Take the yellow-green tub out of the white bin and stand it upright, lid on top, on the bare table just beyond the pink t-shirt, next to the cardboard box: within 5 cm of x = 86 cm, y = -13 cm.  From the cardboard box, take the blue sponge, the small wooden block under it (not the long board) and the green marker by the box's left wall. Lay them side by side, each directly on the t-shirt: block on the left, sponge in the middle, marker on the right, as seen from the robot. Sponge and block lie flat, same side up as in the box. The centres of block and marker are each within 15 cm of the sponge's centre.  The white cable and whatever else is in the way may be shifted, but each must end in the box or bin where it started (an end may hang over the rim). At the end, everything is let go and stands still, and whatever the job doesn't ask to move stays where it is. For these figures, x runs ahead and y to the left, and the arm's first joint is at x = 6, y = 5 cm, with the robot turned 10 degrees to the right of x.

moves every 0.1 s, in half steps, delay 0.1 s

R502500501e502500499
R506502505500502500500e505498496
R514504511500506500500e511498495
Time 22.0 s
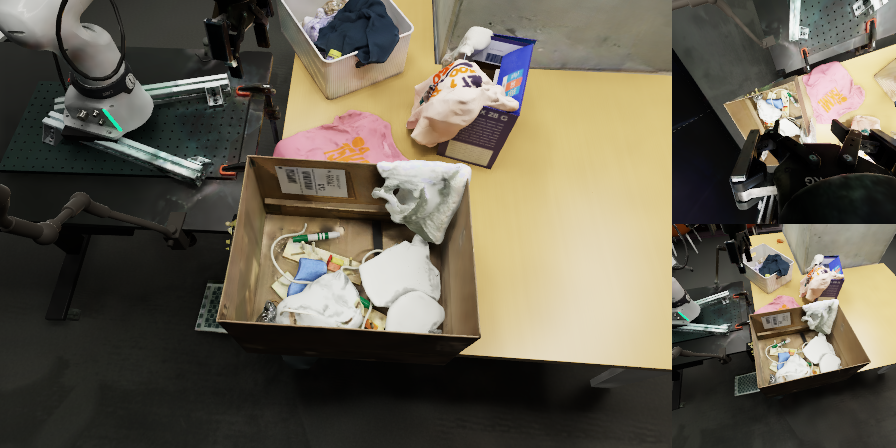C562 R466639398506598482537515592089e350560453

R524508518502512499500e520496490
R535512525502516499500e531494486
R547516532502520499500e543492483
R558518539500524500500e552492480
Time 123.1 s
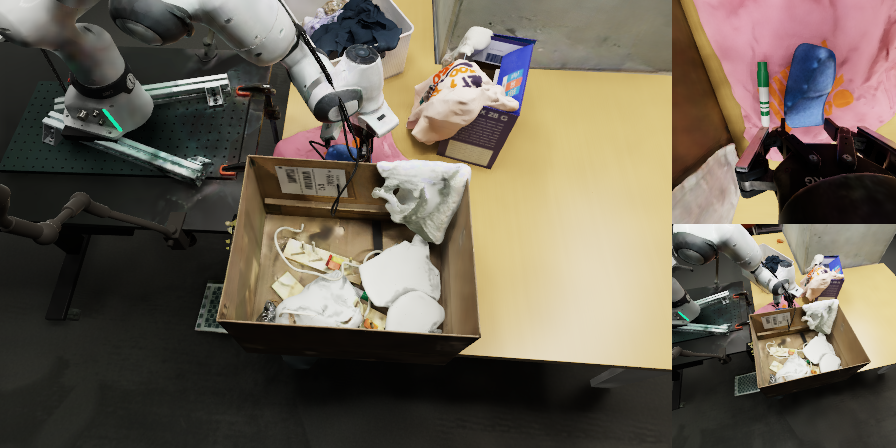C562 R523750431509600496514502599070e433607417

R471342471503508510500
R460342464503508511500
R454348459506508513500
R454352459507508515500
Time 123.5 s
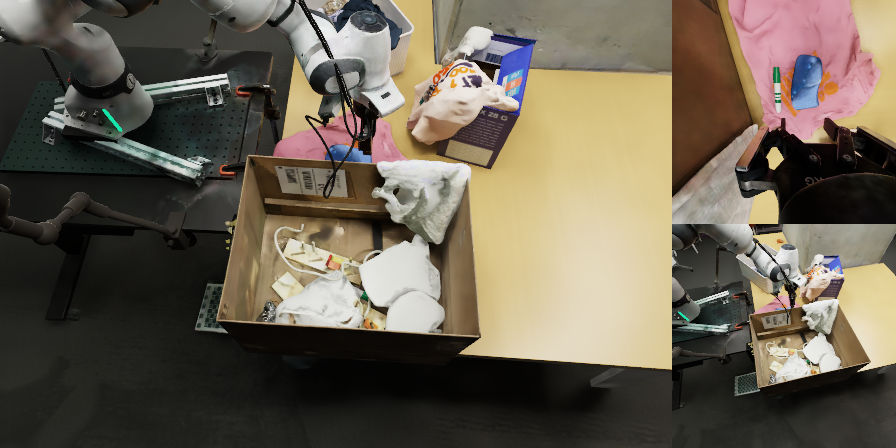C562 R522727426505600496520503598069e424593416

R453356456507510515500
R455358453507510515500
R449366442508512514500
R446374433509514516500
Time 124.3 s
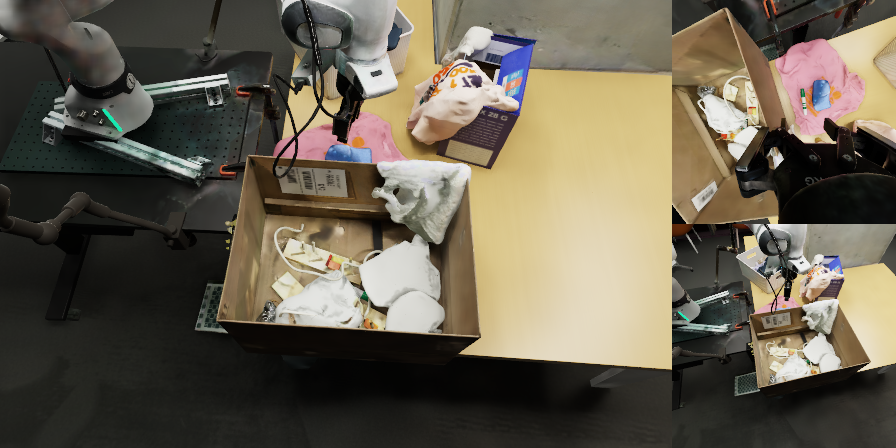C562 R506691406490599498536505593069e405575419

R480470456512506507500
R476474449512508507500
R470474436513508509500
R480478448510506505500
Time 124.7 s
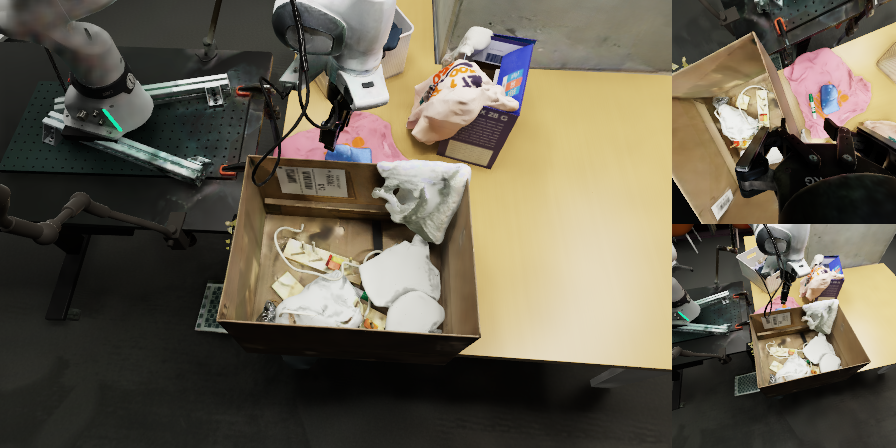C562 R500687397484599501541506591069e402574418

R478484442510506505500
R476488440510508505500
R471490430512510507500
R481492443512506505500
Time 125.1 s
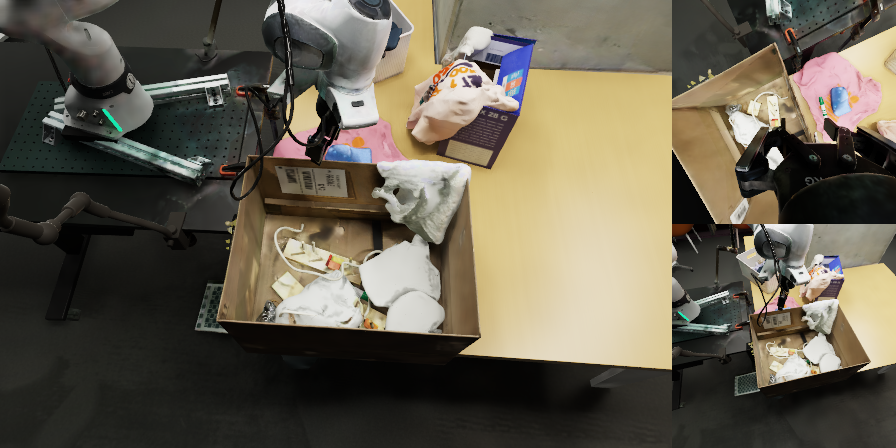C562 R494685388479598502546508588069e400574416

R482494441512506505500
R482498439512508505500
R477502432514510506500
R489504443514506504500
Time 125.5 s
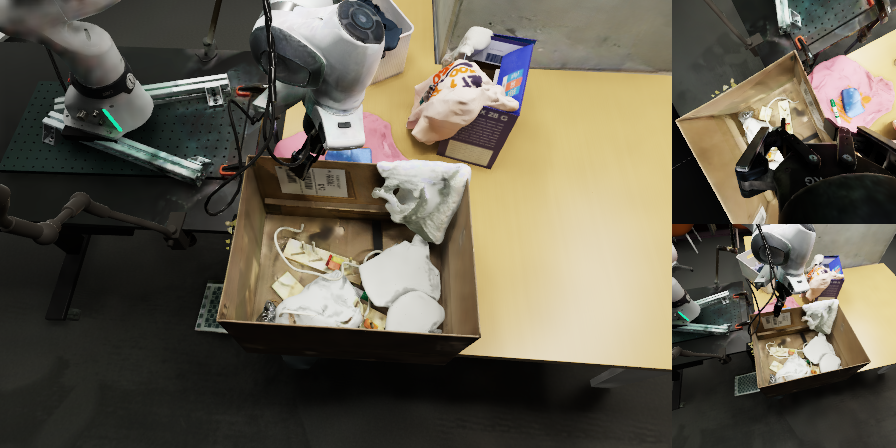C562 R487684378475597504551510586069e399574414

R488508439514506504500e517528468
R487508435514508504500e519532465
R482508426514510506500
R493506443513506502500
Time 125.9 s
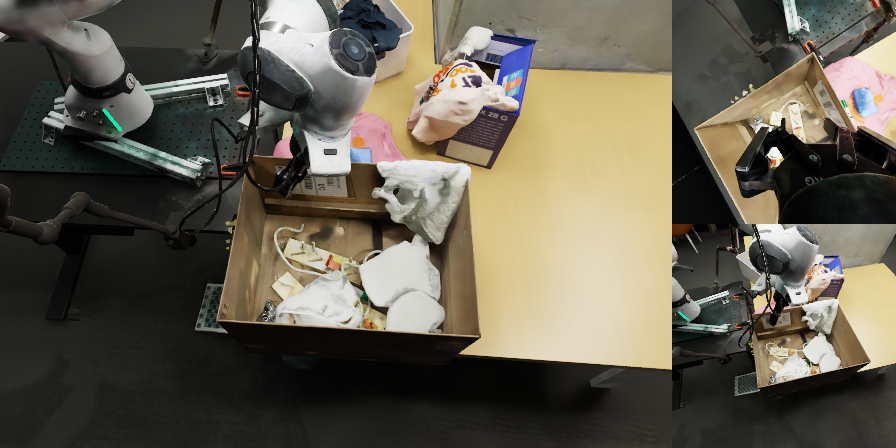C562 R480683367470595507555511582069e399576411

R495514441513506502500
R492522438514508504500
R482526426514510506500
R492526438513506502500
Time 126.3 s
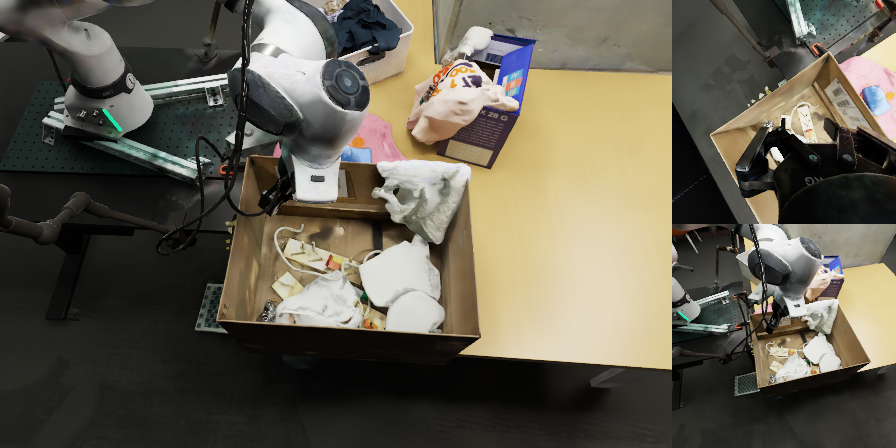C562 R475684359467594511560512579069e399578408

R494544439511506503500
R495560443509504503500
R492576440510506505500
R500564450507502504500
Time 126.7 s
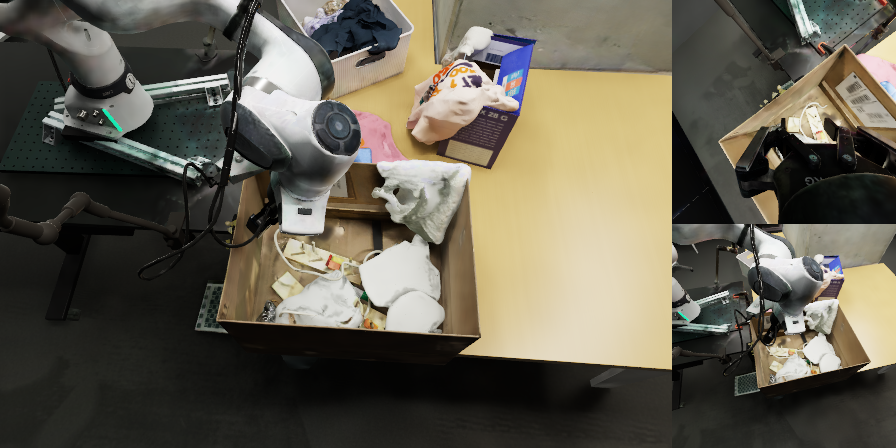C562 R470688351464592515564512576069e401583403

R507576460507502502500
R512586471506500500500
R513598475506500500500
R518584476
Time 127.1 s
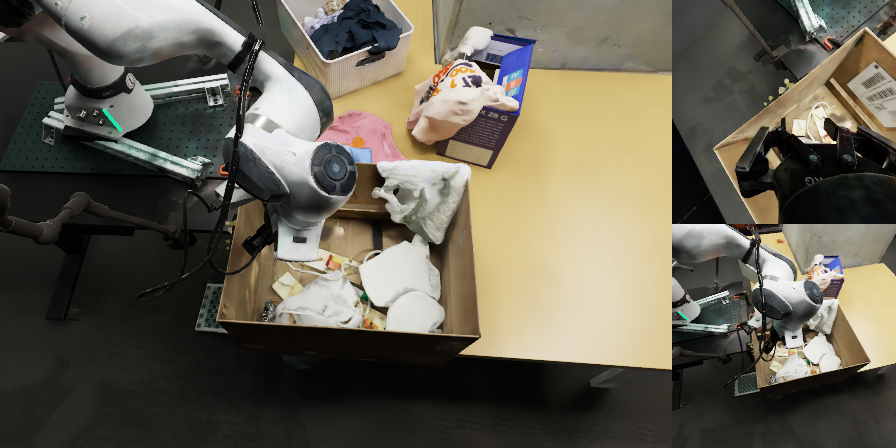C562 R467698347462591519565512575069e403589398

R523592479
R525598480499502498500
R526608484
R526590484
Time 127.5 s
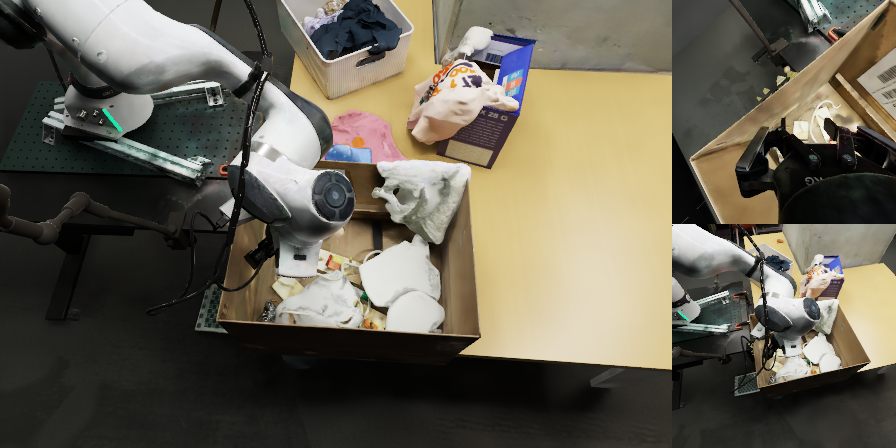C562 R466709346461590520566512575069e404594394

R527596486
R526598484
R526604482
R524592482
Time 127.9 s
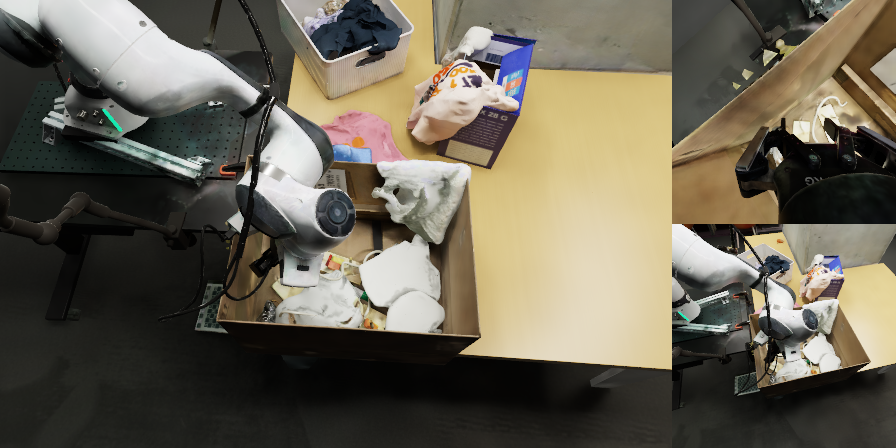C562 R466720346461590520566512574069e407600392

R525588484
R525578484
R525570484
R523564485
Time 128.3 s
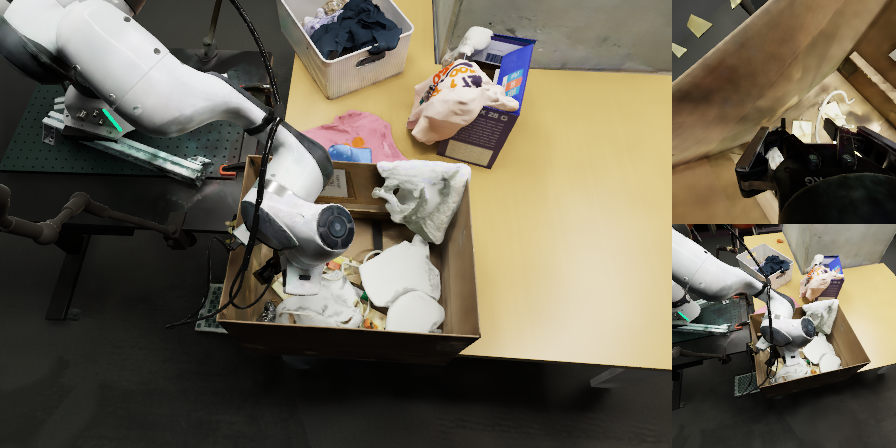C562 R466730346461590521566512574069e409605389

R523558485
R522552483
R522548483
R521546485
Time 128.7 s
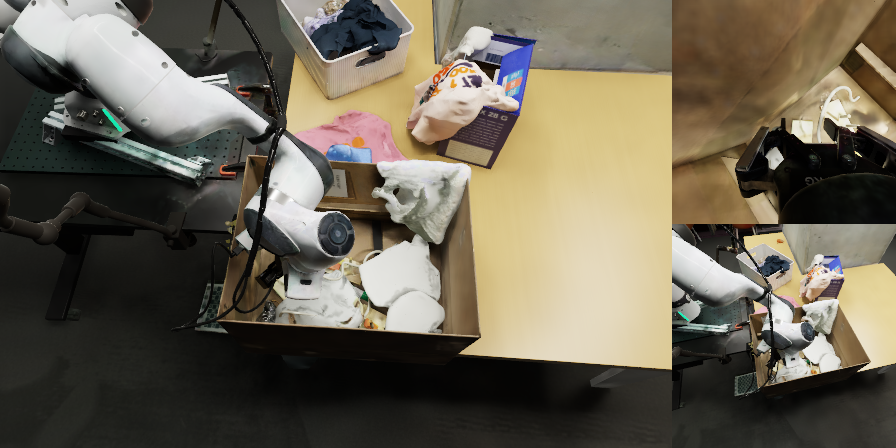C562 R467735346461590521566512574069e410609388

R521546485
R521546485
R521540485
R521534485
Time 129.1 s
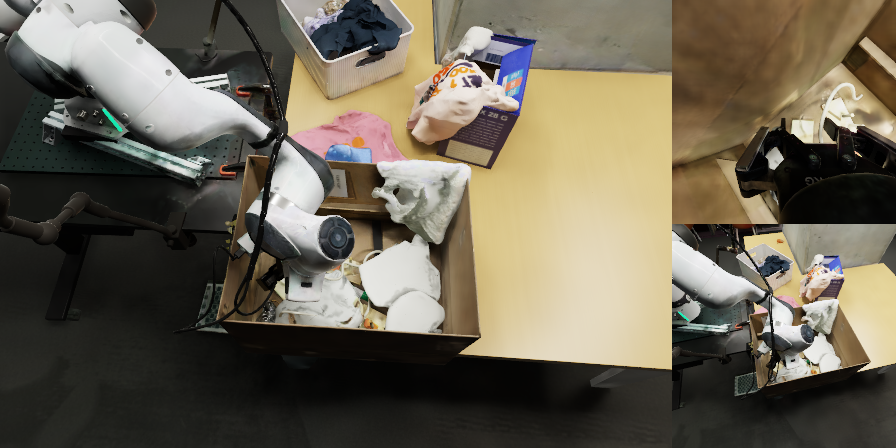C562 R467738346461590521566512574069e410611388

R519530486
R519526486
R516524489
R510516493
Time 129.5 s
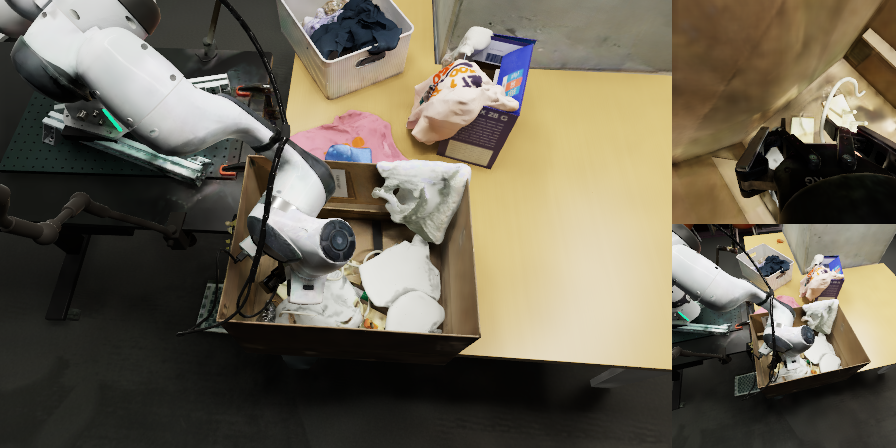C562 R468741345461590520566512574069e411613388

R507510496
R503502497
hold
R498494499
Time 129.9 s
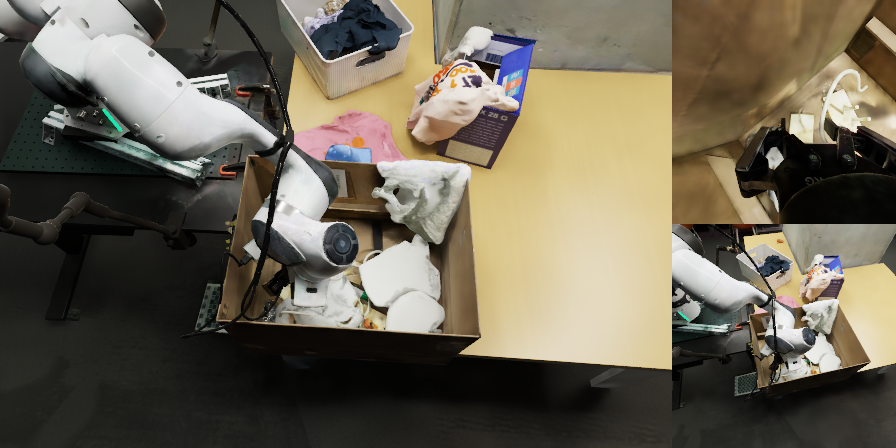C562 R470743344462590520566512574069e413615388

R496494501
R495496504
R495496504
R495496504
R495496504
R495496504
R495496504
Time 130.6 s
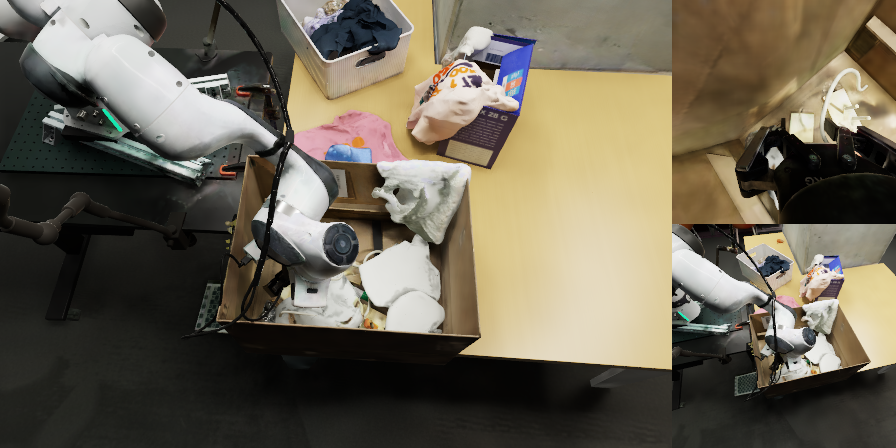C562 R470743344462590520566512574069e413615388

R495476504
R497456505
R494426502502500501500
R490400501503498503500
R471418488509486508500
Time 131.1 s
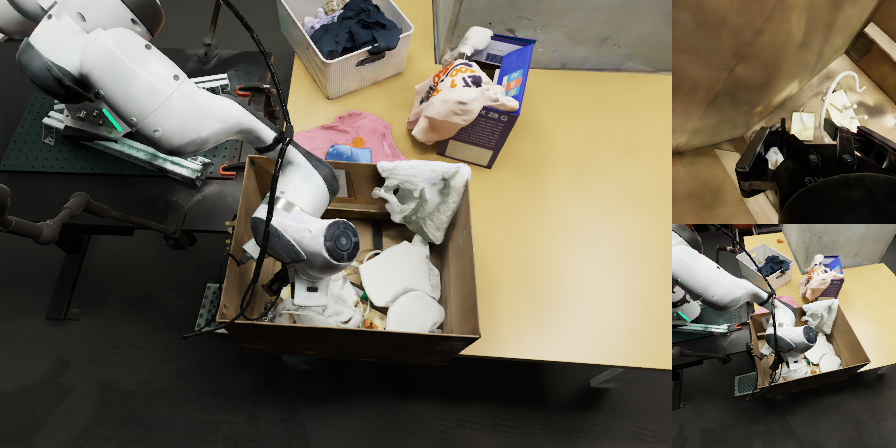C562 R470738342461590518565513575069e412613388

R453444475514474512500
R455496476514474511500
R463538475511480509500
R486568489506492505500
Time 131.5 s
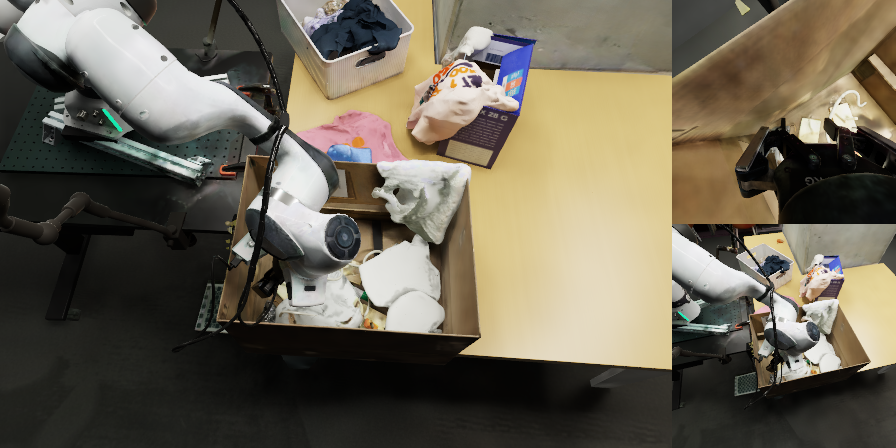C562 R464729339455588517556512582069e411609389

R507584502502502501500
R532588516496514493500
R548584521490522488500
R545560518491522490500
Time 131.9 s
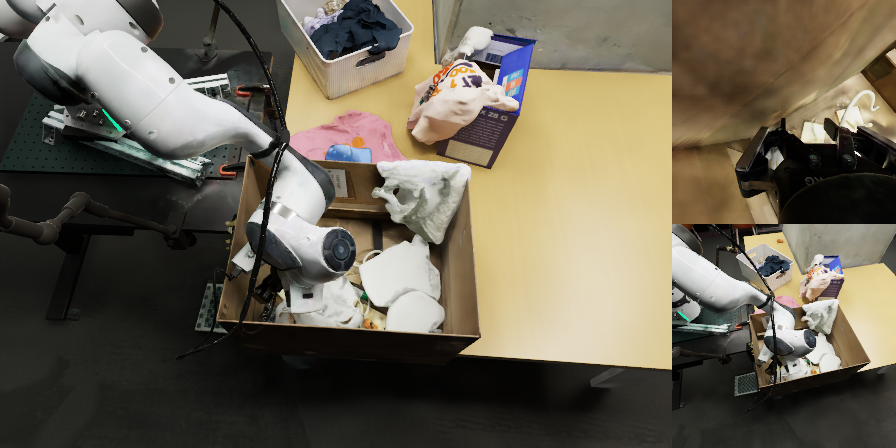C562 R463739340455587519555511583069e412614387

R539554518493520492500
R534550517494518493500
R532550516496518493500
R527548515496516493500
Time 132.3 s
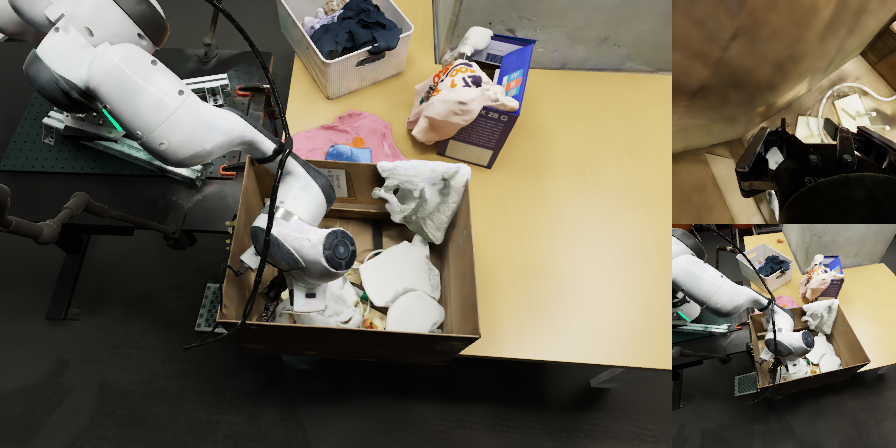C562 R466747342459589518561512579069e413618387

R522544510498514494500
R519540507499512496500
R516536504499510498500
R517534501499510498500
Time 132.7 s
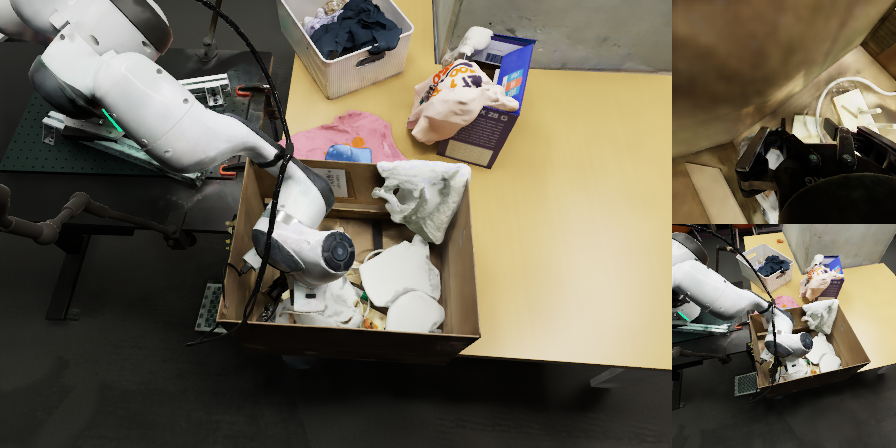C562 R467751343460590519563512577069e413620386

R519532501499508496500
R519532501497508497500
R519530501497508497500
R518526499498508499500
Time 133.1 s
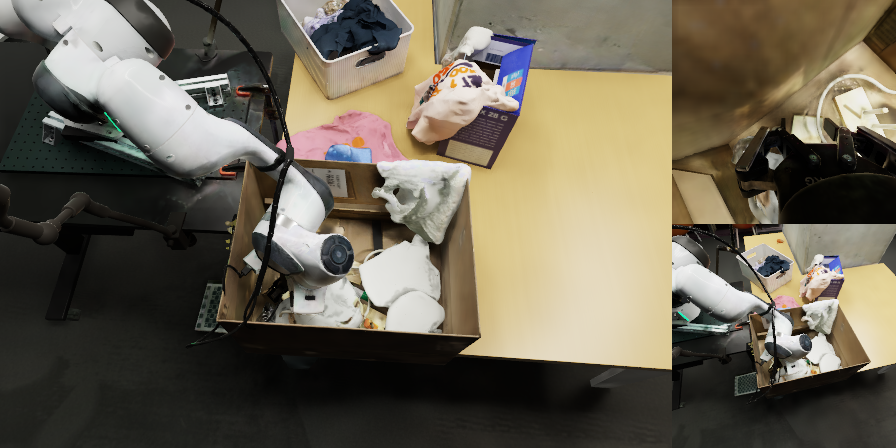C562 R467754344461590519563512577069e414622386

R518520499498508499500
R518516497498508499500
R516514497498508499500
R516512497498508499500
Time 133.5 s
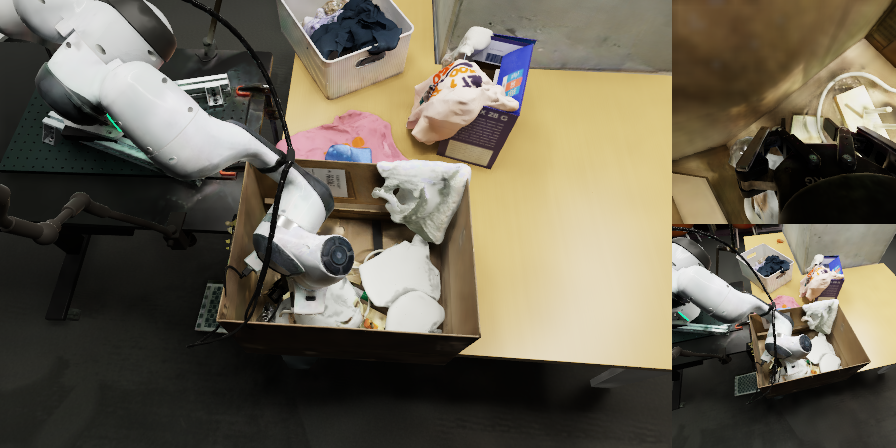C562 R467756344461590519563512576069e414623386

R516512499498508499500
R515512500499506498500
R511510501
R506506500
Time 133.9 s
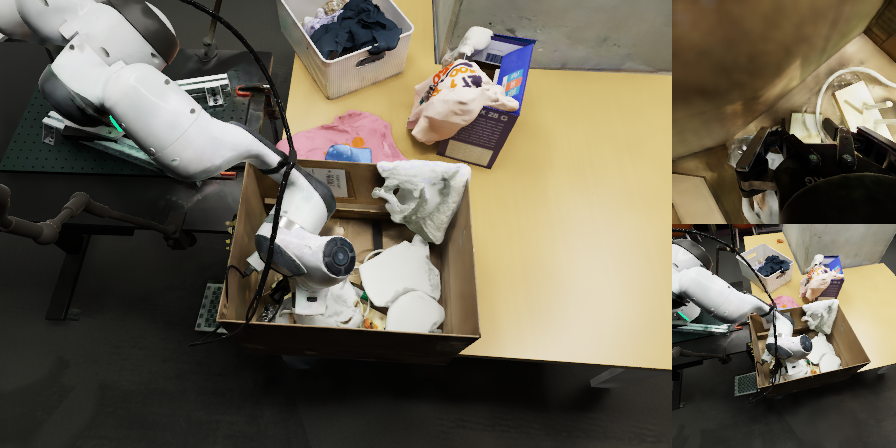C562 R469757344461590519565512575069e415624386

hold
hold
hold
hold
